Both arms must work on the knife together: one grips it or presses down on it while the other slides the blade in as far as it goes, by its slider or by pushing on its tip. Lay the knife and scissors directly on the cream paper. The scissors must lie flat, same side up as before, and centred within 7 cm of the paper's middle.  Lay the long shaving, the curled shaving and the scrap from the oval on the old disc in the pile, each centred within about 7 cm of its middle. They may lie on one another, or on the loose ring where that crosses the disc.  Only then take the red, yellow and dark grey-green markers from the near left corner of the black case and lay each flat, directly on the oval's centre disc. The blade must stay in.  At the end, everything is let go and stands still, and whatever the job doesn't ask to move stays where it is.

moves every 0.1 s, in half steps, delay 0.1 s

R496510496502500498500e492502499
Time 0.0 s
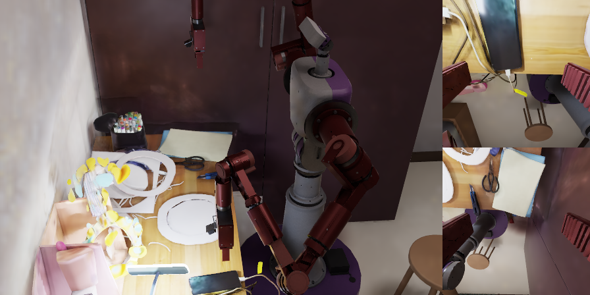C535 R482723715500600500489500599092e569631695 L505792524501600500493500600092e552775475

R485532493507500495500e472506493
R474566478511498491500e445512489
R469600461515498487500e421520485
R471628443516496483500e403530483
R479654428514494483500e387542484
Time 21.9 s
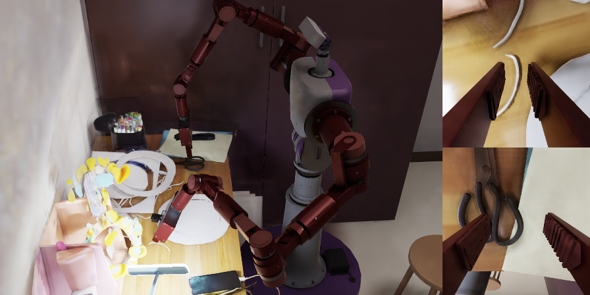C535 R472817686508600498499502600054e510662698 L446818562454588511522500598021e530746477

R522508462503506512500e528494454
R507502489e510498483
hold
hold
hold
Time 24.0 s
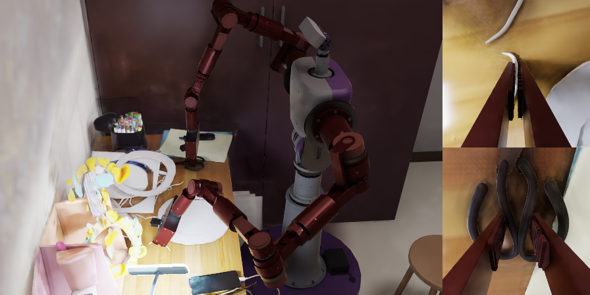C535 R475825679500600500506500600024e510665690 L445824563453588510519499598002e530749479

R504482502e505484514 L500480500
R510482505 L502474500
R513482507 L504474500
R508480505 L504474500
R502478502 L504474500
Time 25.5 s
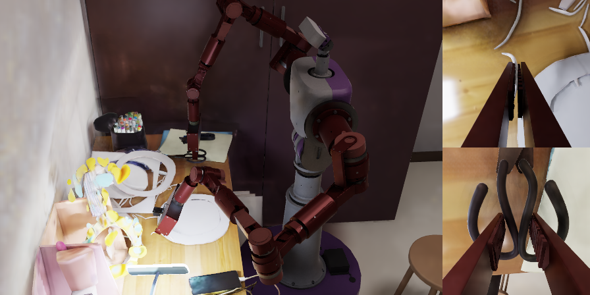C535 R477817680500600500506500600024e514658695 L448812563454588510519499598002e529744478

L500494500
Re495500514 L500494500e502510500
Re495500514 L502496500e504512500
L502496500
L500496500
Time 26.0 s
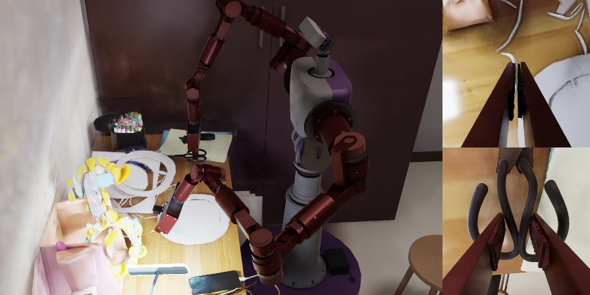C535 R477817680500600500506500600024e514658696 L448810563454588509518499598002e530745477

L500496500
L500494500
L500494500
L502496500
L502496500
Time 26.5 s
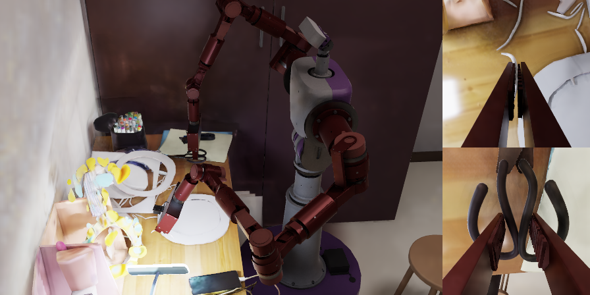C535 R477817680500600500506500600024e514658696 L448810563454588509518499598002e530745477

L500496500
hold
Re495500510
Re495500510
hold
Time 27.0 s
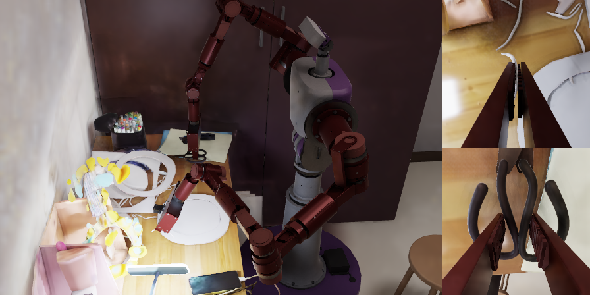C535 R477817680500600500506500600024e513658697 L448809563454588509518499598002e530744477

hold
hold
hold
R511508551500502500490e490496541
R544522637500506500490e478492610
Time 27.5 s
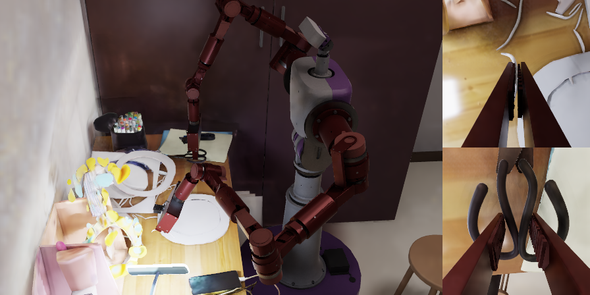C535 R477817682500600500506500600024e513658699 L449809563454588509518499598002e529744477

R561524644498508500490e479492623
R534512565e492498562
R509502513
hold
hold
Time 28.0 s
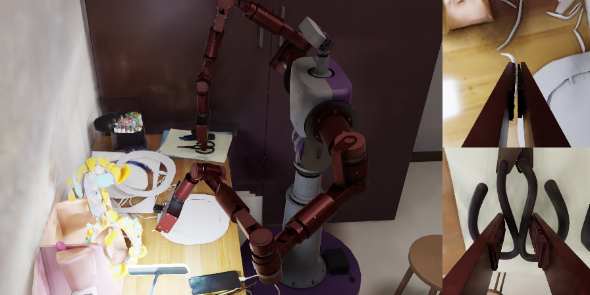C535 R486821703501600499509500600024e509657716 L449809563454588509518499598002e528744479

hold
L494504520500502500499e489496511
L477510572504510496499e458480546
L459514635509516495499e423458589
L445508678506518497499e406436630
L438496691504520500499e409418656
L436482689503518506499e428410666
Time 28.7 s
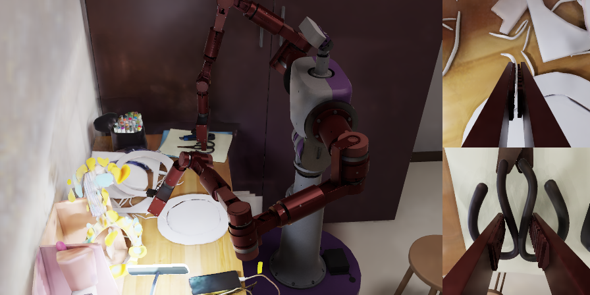C535 R486821703501600499509500600024e509657716 L439812593458589519530494595001e514734498

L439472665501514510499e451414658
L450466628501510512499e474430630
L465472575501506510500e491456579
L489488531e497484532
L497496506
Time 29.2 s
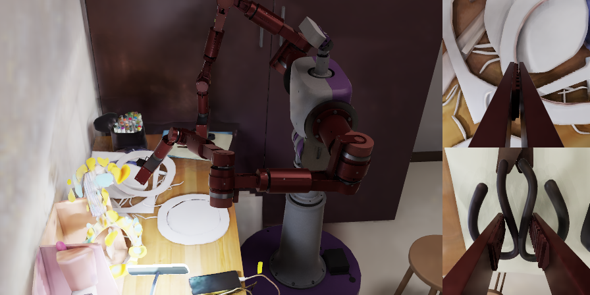C535 R486821703501600499509500600024e509657716 L426805626454585525539495592000e504717530

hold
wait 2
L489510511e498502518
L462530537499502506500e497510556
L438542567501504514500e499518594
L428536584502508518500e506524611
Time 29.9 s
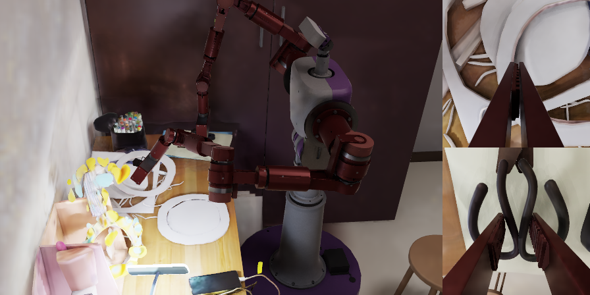C535 R486821703501600499509500600024e509657716 L420809631451583525540496592000e504718538

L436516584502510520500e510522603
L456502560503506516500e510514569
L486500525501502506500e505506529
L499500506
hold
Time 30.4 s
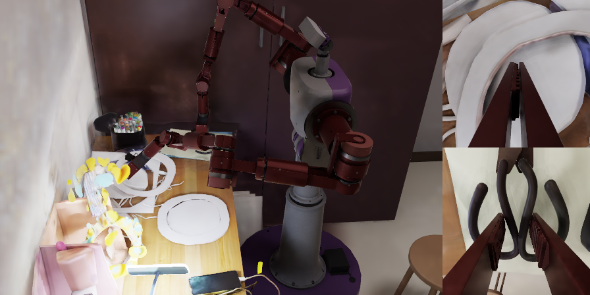C535 R486821703501600499509500600024e509657716 L409812646443576530545499589000e505722557

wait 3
R500512498 L500496500500500500514
R500522498 L500492500500500500508
R502516500 L500494500
R502510500 L500494500500500500505
R500510500 L500492500500500500507
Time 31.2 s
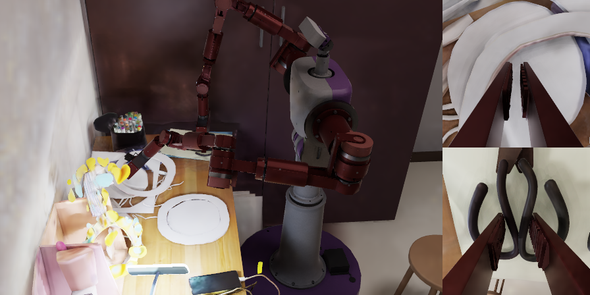C535 R486823703500600499509500600024e507659716 L408812645443577529545499590009e505721556

R500506500500500500516 L500490500500502500510
R500502500500500500516 L500490500500500500508e499506492
R500500500500500500509 L498494500e499510494
hold
R500492500
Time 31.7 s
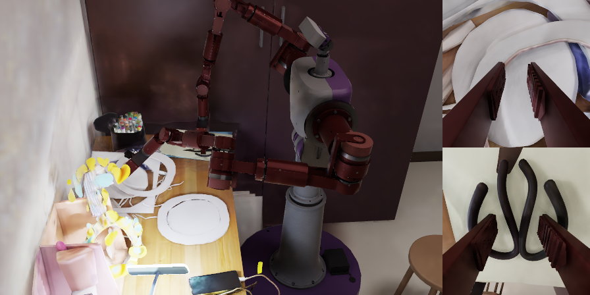C535 R486824703500600499509500600040e507660716 L408809646443576529545499589021e505721555

R500486500
R500486500
R500488500
R500488500
R500488500
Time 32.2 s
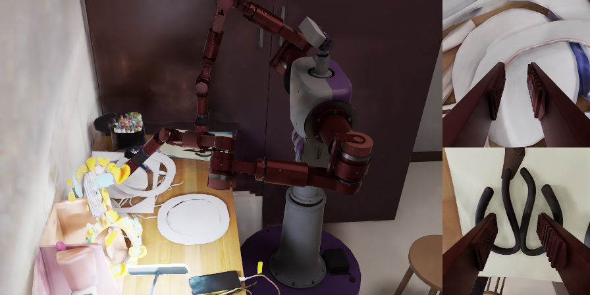C535 R485822702500600499509501600040e509658716 L408809646443577529545499589021e505722555

R500490500
R500490500
R500492500 Le499512494
R500492500 Le499514492
R500492500
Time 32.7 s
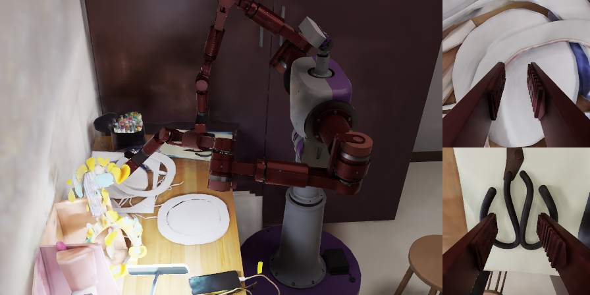C535 R485819702500600499509501600040e510655716 L408809646443577529545499589021e505723555

R500494500
R502494500
R502496500
R500496500
R500496500
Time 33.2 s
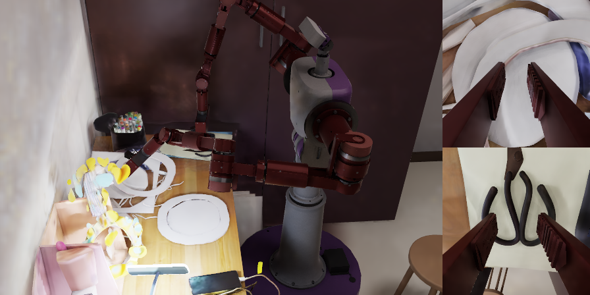C535 R485817702500600499510501600040e512654716 L408810646443577529545499589021e505723554

R500496500
R500494500
R500494500
R500496500 Le501512494
R500496500 Le501512494
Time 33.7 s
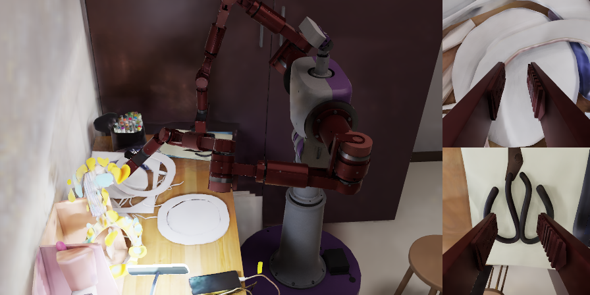C535 R485816702500600499510501600040e513653716 L408809646443577529545499589021e505723554

R500494500
R500494500
hold
hold
hold
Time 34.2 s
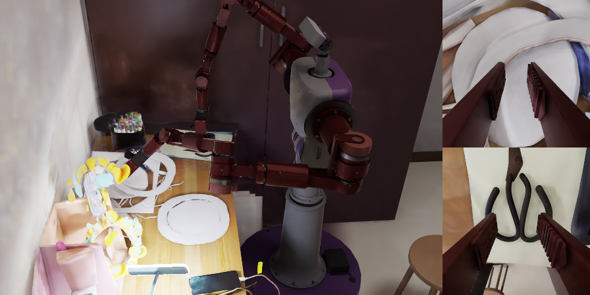C535 R485815702500600499510501600040e513653716 L408810646443577529545499589021e505725554

hold
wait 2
L511506493500498496500e499502494
L538520477499488488500e498504480
L568526458496474480500e497508468
L581520447496468478500e496510457
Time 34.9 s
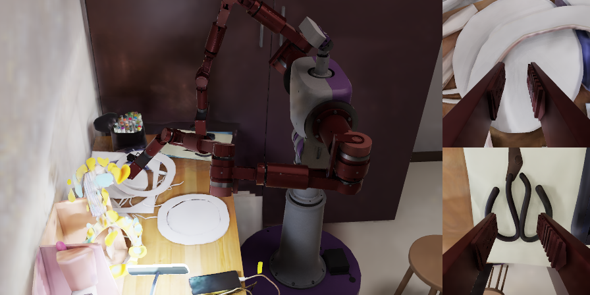C535 R485815702500600499510501600040e513652716 L414812642446580525538497593021e504725551

L578506443496468484500e496510453
L563496448495472489500e498510460
L539492465499482494500e498508474
L513496487500494498500e499502488
hold
